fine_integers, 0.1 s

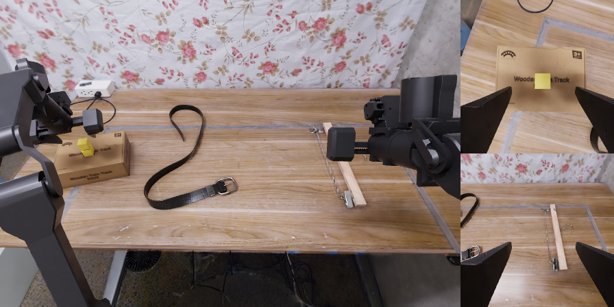R 342 -241 258, 77 0 -64, -1 -100 -2, 86. L 477 468 148, 38 10 -92, 27 -96 1, 86. Camera -45 27 636, 68 1 -73, 1 -100 -1
34151,-24148,25765,-28340,242,-13312,8574,47704,46836,14754,-30048,-4133,-6224,8600

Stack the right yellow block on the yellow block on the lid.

34146,-24143,25757,-28342,232,-13306,8586,47573,46710,14862,-30062,-4132,-6232,8595
